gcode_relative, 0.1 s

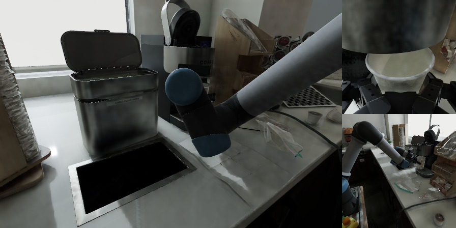R 705 68 122, 60 -70 -38, -76 -65 0, 74. Camera 264 485 325, 75 -52 -41, -56 -83 3

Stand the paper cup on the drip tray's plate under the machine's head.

G91 G1 X0.1 Y0.2 Z-1.5
